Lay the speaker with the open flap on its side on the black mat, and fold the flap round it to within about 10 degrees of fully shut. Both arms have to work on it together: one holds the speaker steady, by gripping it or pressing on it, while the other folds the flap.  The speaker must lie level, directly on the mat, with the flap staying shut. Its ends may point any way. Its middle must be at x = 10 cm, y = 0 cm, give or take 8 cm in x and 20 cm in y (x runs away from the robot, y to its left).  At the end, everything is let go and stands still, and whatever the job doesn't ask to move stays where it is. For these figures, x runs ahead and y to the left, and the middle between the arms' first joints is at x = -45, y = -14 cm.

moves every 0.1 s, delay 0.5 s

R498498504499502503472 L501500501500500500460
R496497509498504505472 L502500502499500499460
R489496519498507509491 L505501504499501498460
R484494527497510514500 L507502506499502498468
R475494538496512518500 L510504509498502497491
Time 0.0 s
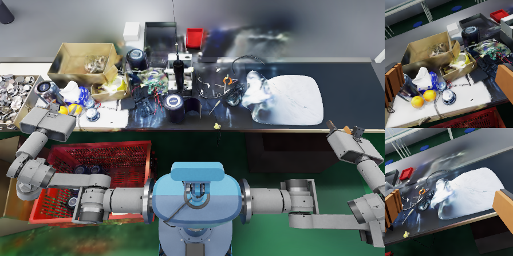C562 R625676345502535594594531486068 L381677370502537593594531486068

R469495546496515521500 L512505510497502496500
R463501550496514521500 L514506512496503496500
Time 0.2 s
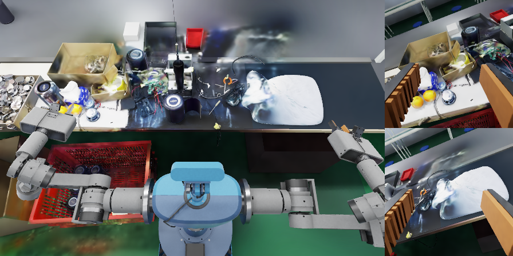C562 R624676346502536593592535484047 L381677370503537593594531485038

R459505551496513520500 L516506514496503495500
R457512549496512519500 L520508516495503494500
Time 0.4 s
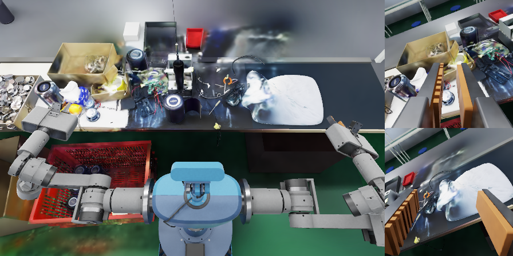C562 R622674351504537593587544478042 L382677371504537593594530484005

R455517547496510518500 L522510517495504494500
R453523543496509517500 L523511518495504493500
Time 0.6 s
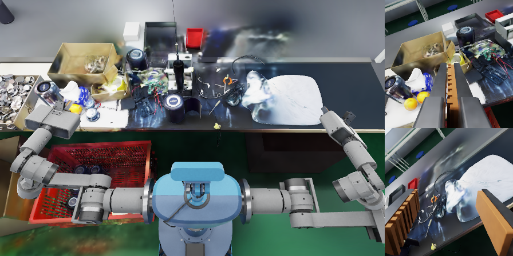C562 R616672359508540591576557468042 L385678373506539592595527482000

R452527541497509516500 L524512518494504492500
R451531537497507515500 L525512518493504492500
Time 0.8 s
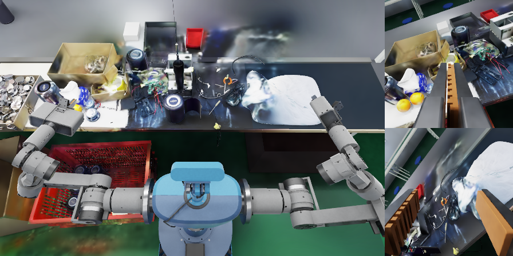C562 R611672367509543590564566461042 L387679375509541591595525480000

R450534533496506515500 L525513517493504492500
R450537528496506515500 L525514516493503492500
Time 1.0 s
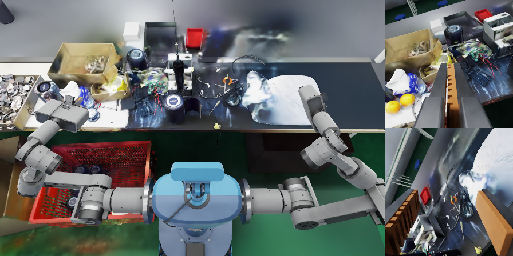C562 R600675380511548587544576453042 L393681380514544589595519476000

R449540525496506515500 L525515516493503492500
R449542521495505514500 L525515515493503492500
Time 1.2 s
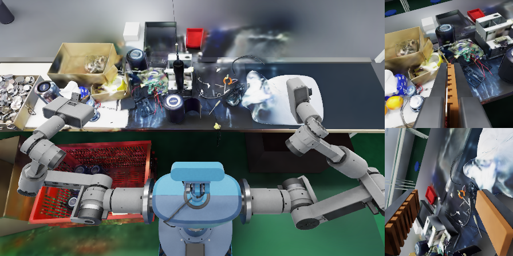C562 R590679389510551586529581449042 L398684384519547586595513472000

R449543517495504514500 L524515515493502491500
R449545512494505515500 L524516514493502491500
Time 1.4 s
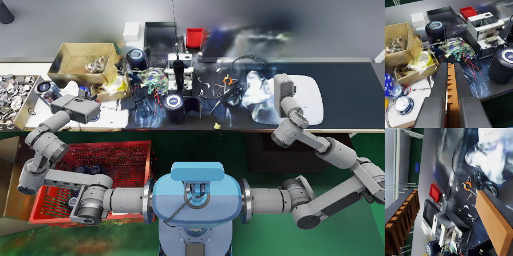C562 R580685397508553584515583446042 L403687387525550583595505469000

R448546508494505515500 L523516513492502492500
R448547503494504514500 L521514511493502493500
